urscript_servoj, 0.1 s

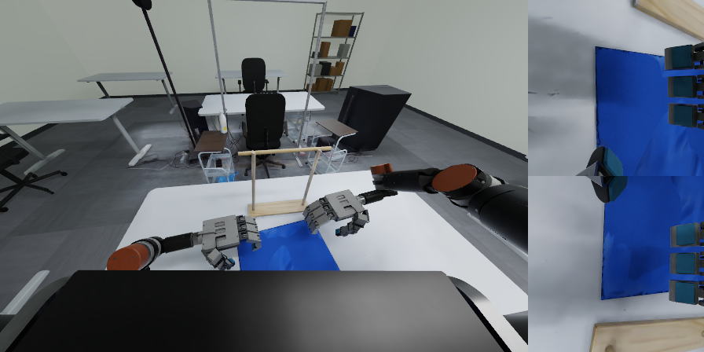R joints -22 72 119 28 -137 -101 37, 417 -282 99, -1 5 -100, -31 -95 -4, 68, tips -100 -55 142, -118 -139 144, -91 -155 141, -64 -171 138. L joints 73 88 106 105 104 63 56, 320 89 99, 1 -5 -100, 71 -70 5, 69, tips -101 56 141, -116 141 143, -87 156 142, -56 165 137. Torso joints 513. Base. Head 0 43. Camera 122 -2 707, 72 0 -70, 0 -100 0
servoj([-0.3914, 1.2521, 2.0849, 0.4892, -2.3916, -1.7676, 0.6464]) # right
rq_move(132) # right
set_thumb([-0.100, -0.055, 0.142]) # right
set_index([-0.118, -0.139, 0.144]) # right
set_middle([-0.091, -0.155, 0.141]) # right
set_ring([-0.064, -0.171, 0.138]) # right
servoj([1.2786, 1.5363, 1.8501, 1.8313, 1.8067, 1.1048, 0.9718]) # left
rq_move(133) # left
set_thumb([-0.101, 0.056, 0.141]) # left
set_index([-0.116, 0.141, 0.143]) # left
set_middle([-0.087, 0.156, 0.142]) # left
set_ring([-0.056, 0.165, 0.137]) # left
set_torso([0.513])
set_base([0.000, 0.000, 0.0000])
set_head([0.0000, 0.7500])

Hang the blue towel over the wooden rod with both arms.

servoj([-0.4144, 1.2514, 2.0818, 0.4894, -2.3912, -1.7660, 0.6284]) # right
rq_move(153) # right
set_thumb([-0.100, -0.059, 0.140]) # right
set_index([-0.109, -0.126, 0.141]) # right
set_middle([-0.082, -0.142, 0.138]) # right
set_ring([-0.055, -0.157, 0.135]) # right
servoj([1.3046, 1.5294, 1.8592, 1.8203, 1.7916, 1.0859, 1.0140]) # left
rq_move(155) # left
set_thumb([-0.100, 0.060, 0.139]) # left
set_index([-0.107, 0.129, 0.141]) # left
set_middle([-0.079, 0.143, 0.138]) # left
set_ring([-0.049, 0.153, 0.132]) # left
set_base([0.000, 0.000, -0.0005])
set_head([-0.0003, 0.7470])
